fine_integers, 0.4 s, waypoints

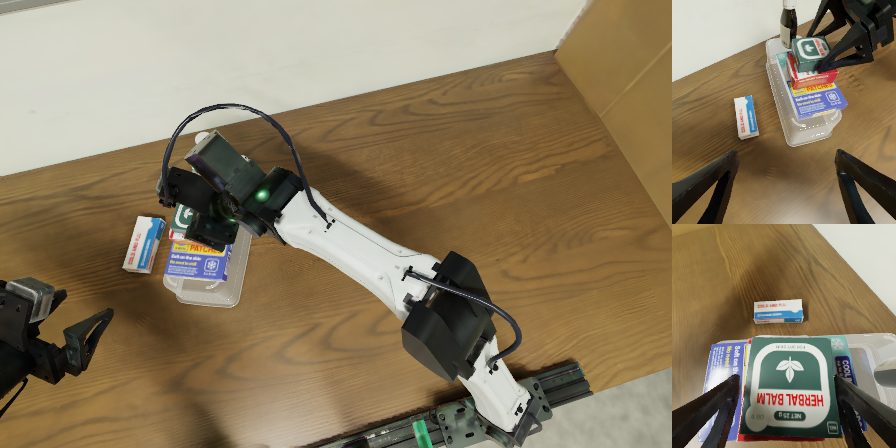R 447 164 184, 29 66 -69, 91 -42 -1, 71. L 324 326 241, 62 -47 -62, -59 -81 2, 73. Camera 153 1 766, 35 -10 -93, -27 -96 0
44651,16439,18393,-21476,-13719,-9077,7149,32449,32573,24103,24754,-7977,11826,7297

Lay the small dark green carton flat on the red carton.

42092,11328,23906,-21675,-13630,-9004,8762,32470,32562,24077,24752,-7939,11791,7404
